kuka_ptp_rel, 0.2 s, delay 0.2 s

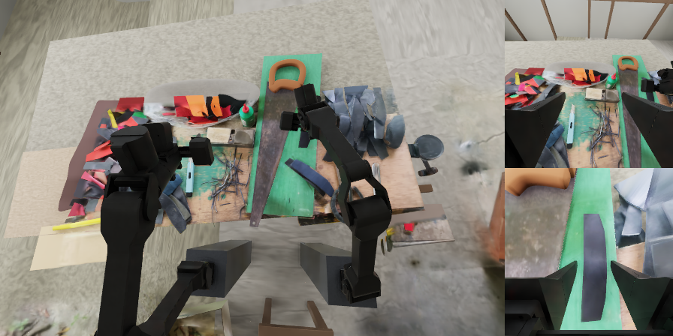R joints 16 130 102 -38 10 21, 516 -110 29, 42 -6 -90, -13 -99 1, 52. L joints 1 70 74 -43 0 -1, 355 234 284, 78 1 -63, 3 -100 2, 85. Camera 144 0 778, 26 11 -96, 4 -99 -10

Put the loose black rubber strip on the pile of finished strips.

R: PTP_REL {A1 -0.09, A2 1.96, A3 4.46, A4 -5.54, A5 -0.82, A6 0.23}
R: GRIP(52.9)
L: GRIP(85.4)
